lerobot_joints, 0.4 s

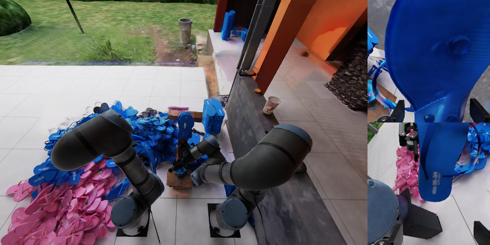R joints -50 -96 -148 1 141 -5, 244 56 363, -28 78 -56, 73 -21 -65, 88. L joints -41 -108 -127 -116 64 127, 280 186 348, -25 -96 -15, -67 6 74, 81. Camera -112 -6 1205, 65 -1 -76, 1 -100 2
{"right_j1.pos": -49.7, "right_j2.pos": -96.3, "right_j3.pos": -148.0, "right_j4.pos": 1.5, "right_j5.pos": 140.6, "right_j6.pos": -4.8, "right_grip.pos": 100, "left_j1.pos": -41.4, "left_j2.pos": -107.5, "left_j3.pos": -126.9, "left_j4.pos": -115.9, "left_j5.pos": 63.6, "left_j6.pos": 127.0, "left_grip.pos": 93}

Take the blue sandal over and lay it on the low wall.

{"right_j1.pos": -48.2, "right_j2.pos": -102.3, "right_j3.pos": -146.8, "right_j4.pos": 6.5, "right_j5.pos": 142.9, "right_j6.pos": -5.3, "right_grip.pos": 100, "left_j1.pos": -43.4, "left_j2.pos": -109.8, "left_j3.pos": -126.2, "left_j4.pos": -121.4, "left_j5.pos": 62.3, "left_j6.pos": 135.4, "left_grip.pos": 47}
